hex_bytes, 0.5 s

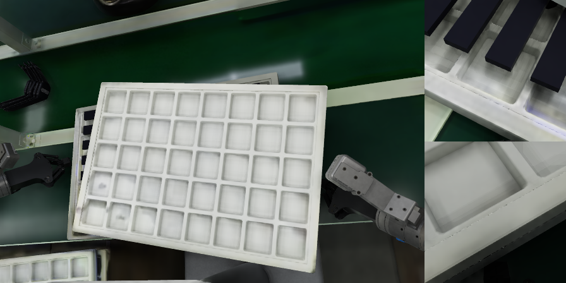R 34 700 99, -62 65 43, 57 0 82, 0. L -573 732 184, 66 62 43, 55 0 -84, 0. Camera 755, -25 93 27, 97 26 0

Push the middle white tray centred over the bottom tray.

9186EA9C37E97C17F1FFF7FA7F07FD8088007FBFFF
